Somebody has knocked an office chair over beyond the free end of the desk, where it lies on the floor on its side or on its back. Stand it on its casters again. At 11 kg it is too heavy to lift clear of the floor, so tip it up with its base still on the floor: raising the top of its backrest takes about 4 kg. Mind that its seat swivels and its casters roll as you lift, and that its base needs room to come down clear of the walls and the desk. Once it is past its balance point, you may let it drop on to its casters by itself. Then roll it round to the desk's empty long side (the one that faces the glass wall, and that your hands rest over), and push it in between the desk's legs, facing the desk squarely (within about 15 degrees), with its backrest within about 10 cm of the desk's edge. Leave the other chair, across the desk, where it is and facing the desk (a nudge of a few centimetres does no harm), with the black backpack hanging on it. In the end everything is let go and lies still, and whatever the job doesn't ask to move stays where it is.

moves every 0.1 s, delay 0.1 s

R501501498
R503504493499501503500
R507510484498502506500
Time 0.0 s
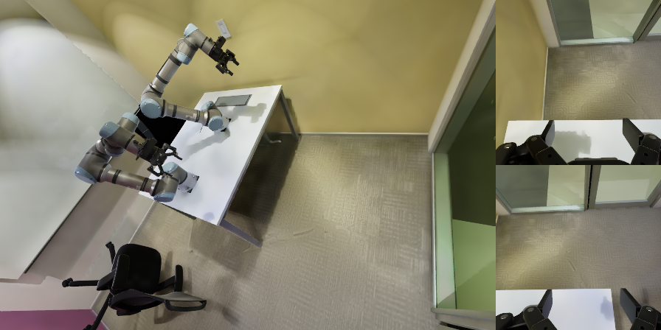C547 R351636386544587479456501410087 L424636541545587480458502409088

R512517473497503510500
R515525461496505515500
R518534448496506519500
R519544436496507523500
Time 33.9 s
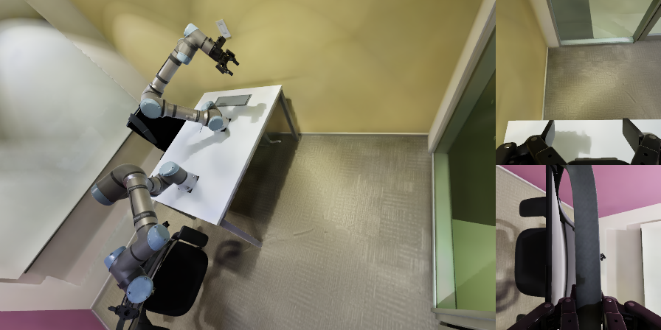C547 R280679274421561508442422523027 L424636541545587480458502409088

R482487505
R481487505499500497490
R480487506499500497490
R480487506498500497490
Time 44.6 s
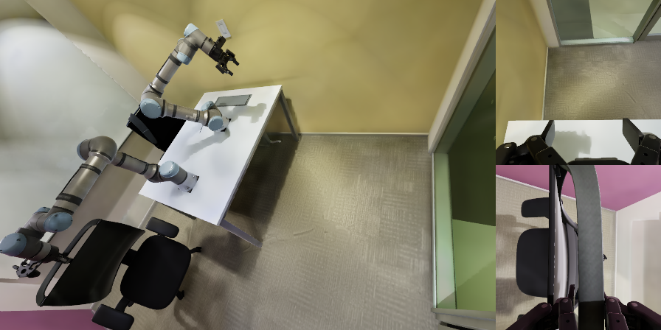C547 R180648304451587499417454531032 L424636541545587480458502409088

hold
R504495500500500500512
R507490500500500500512
R509485500500500500512
R511480500500500500512
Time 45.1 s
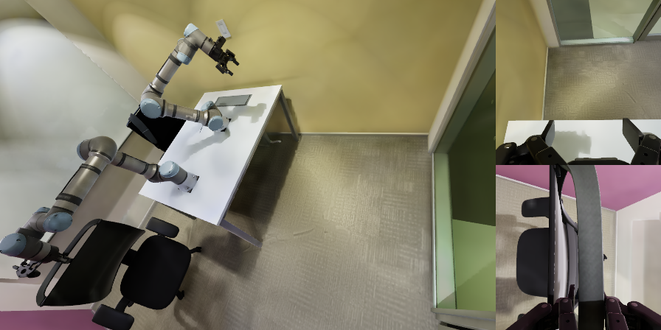C547 R181648304451587500417454531035 L424636541545587480458502409088

R512478501499500500505
R513476501
R512478501
R512478501
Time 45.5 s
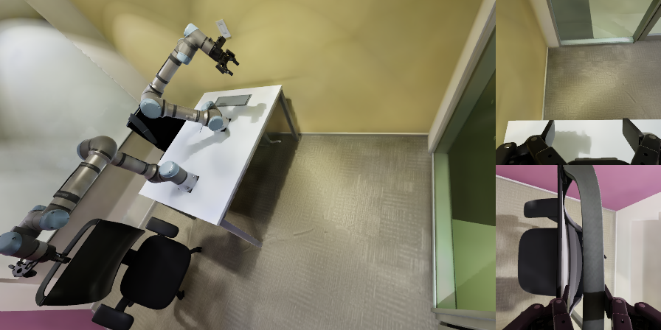C547 R183643304451587499417454531044 L424636541545587480458502409088

R512478501
R512477501
R512477501
R513476501
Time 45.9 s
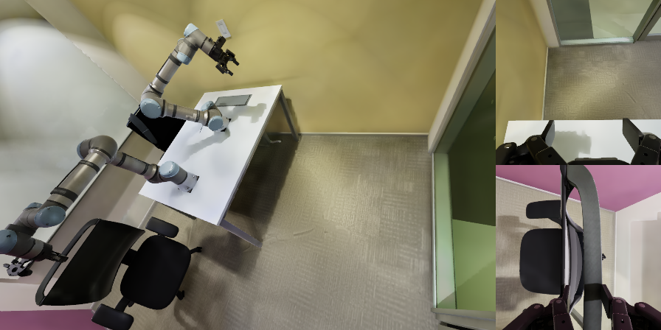C547 R186638304451587499417454531044 L424636541545587480458502409088

R512476501
R511478501
R508483501
R505488501
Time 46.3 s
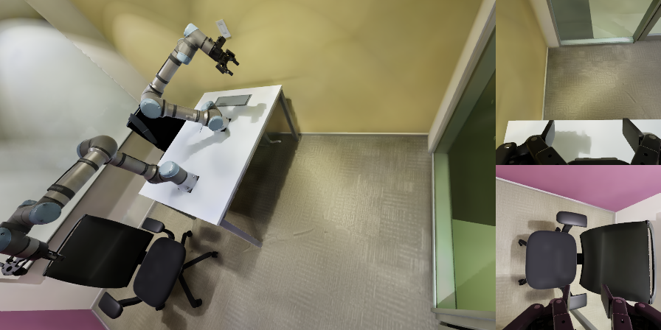C547 R189633304452587499417454531044 L424636541545587480458502409088

R503492501
R501495501
R501497501
hold
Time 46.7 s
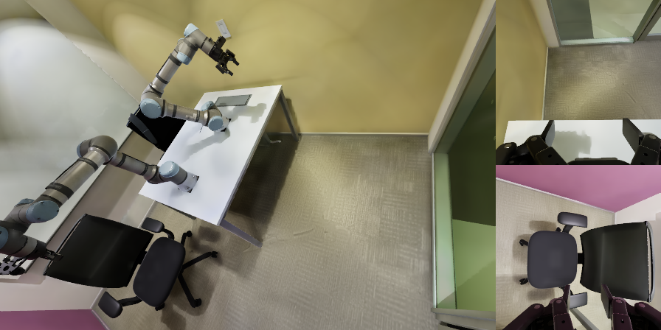C547 R190631305451587499417454531044 L424636541545587480458502409088

hold
hold
hold
hold
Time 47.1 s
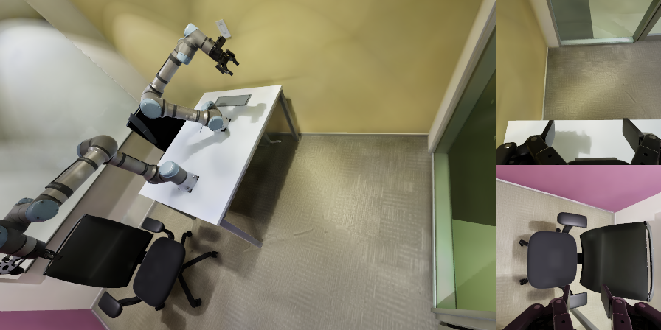C547 R190630305451587499417454532044 L424636541545587480458502409088

R499502499
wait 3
R493503499500503499500
R475509497496511497500
R445518495491523493500
R408530496485537490500
R369542502479551487500
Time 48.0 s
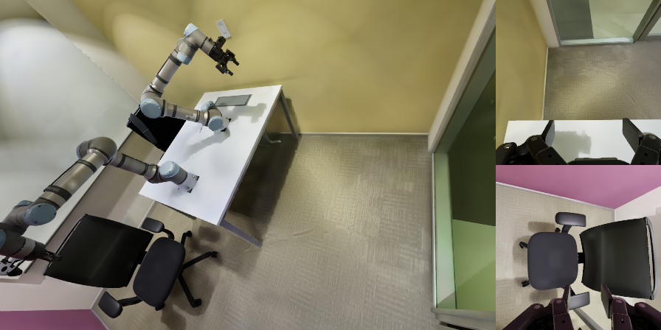C547 R184633304453588500419457540044 L424636541545587480458502409088

R387536504482544489500
R361546516478552488500
R395535516484539491500
R365546531480548490500
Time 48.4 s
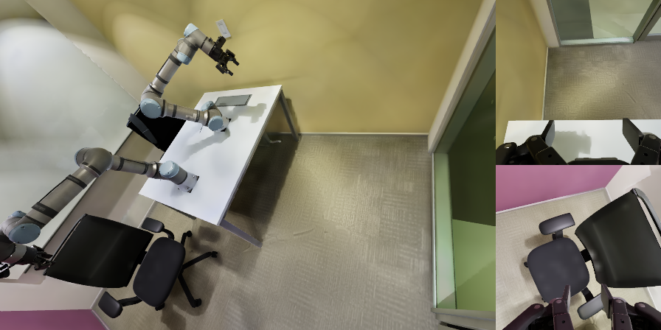C547 R156642305463593502438473574044 L424636541545587480458502409088

R396535527484537492500
R366547547480547491500
R396536539484536493500
R371547561481545493500
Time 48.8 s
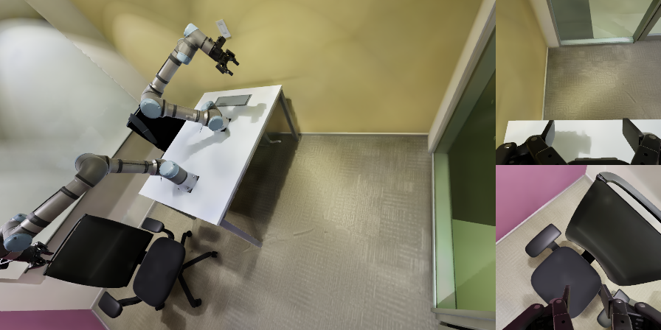C547 R127652312470596500466490594044 L424636541545587480458502409088

R401536550485534495500
R383544569483541494500
R412534555487531495500
R403539570485534495500
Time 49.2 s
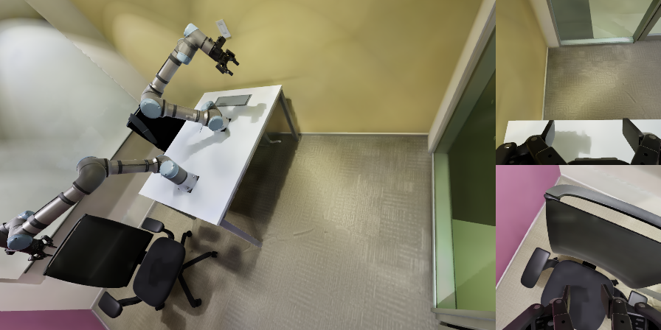C547 R100662325475597496498504600044 L424636541545587480458502409088

R407539574485533495500
R420534567487529496500
R443525550491521497500
R465515532494513498500
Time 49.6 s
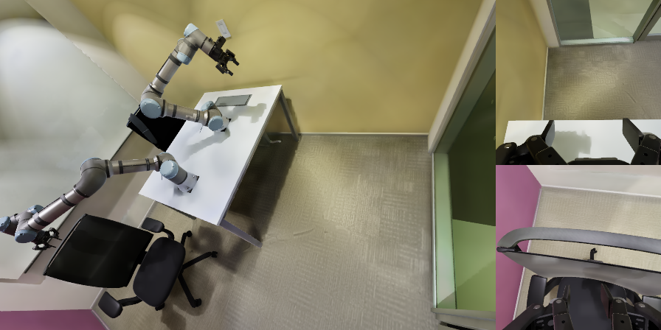C547 R078671341477597491525515596044 L424636541545587480458502409088

R482508517497507499500
R491503508498504500500
R496501503
R498500501
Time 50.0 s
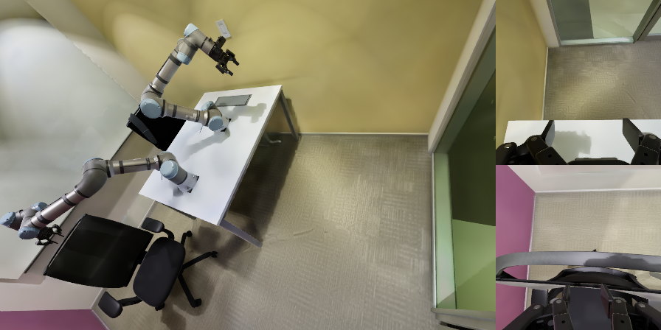C547 R072674347477597489533518593044 L424636541545587480458502409088

hold
hold
hold
hold
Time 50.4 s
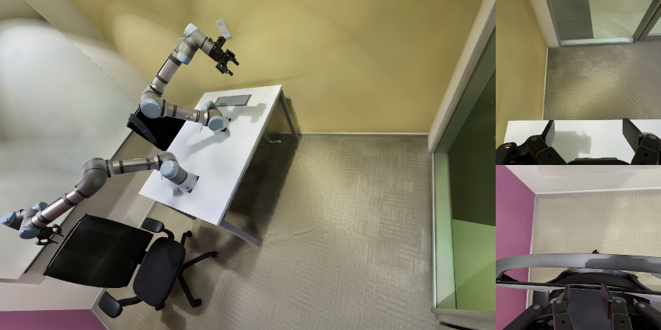C547 R072674348477597489534519592044 L424636541545587480458502409088

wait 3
R499503498500499500540
R498508498501499500540
R496512497501499500540
R495517497501499500540
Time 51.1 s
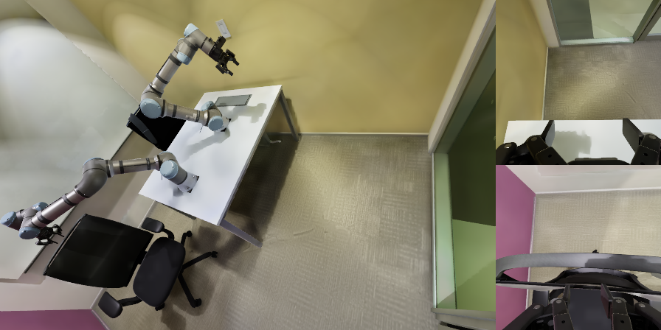C547 R072675347477597489533519592049 L424636541545587480458502409088

R494520497500499500533
R493520497500499501518
R493523497
R493524497
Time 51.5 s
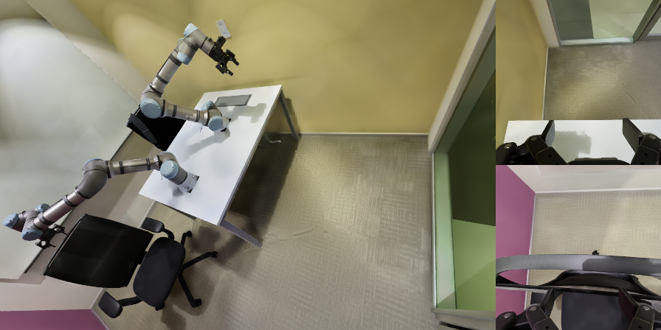C547 R070679347477597489532519593085 L424636541545587480458502409088

R493525497
R494524498
R494525498
R494525498
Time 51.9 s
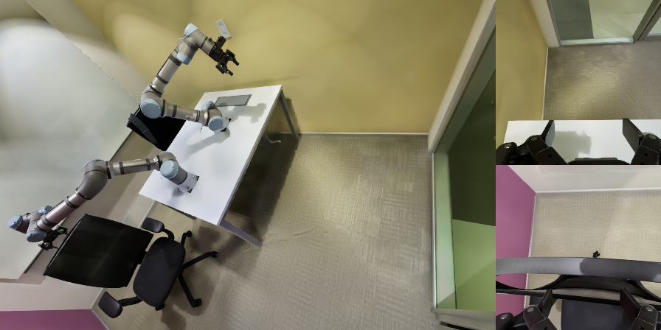C547 R069684346476596489532519593087 L424636541545587480458502409088

R493526498
R493525498
R500519497501500499500
R508514496501501498500
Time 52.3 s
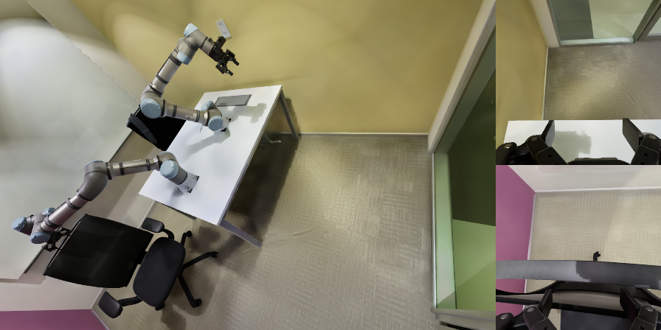C547 R068689345476596489532519593087 L424636541545587480458502409088

R514509495501502497500
R519505493501502496500
R524502492501502496500
R525501491501502496500
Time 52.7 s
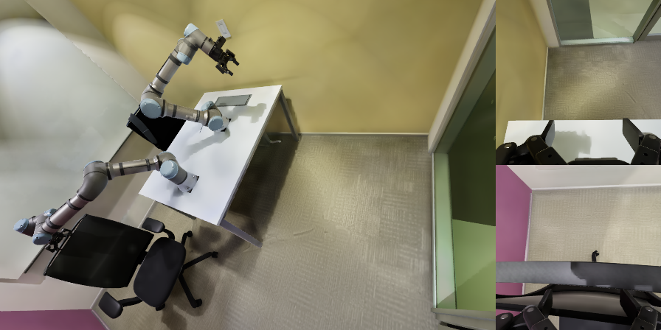C547 R070692344478597490533517593087 L424636541545587480458502409088

R525500492501502496500
R525500492501502496500
R519500493501502497500
R519499493501502497500
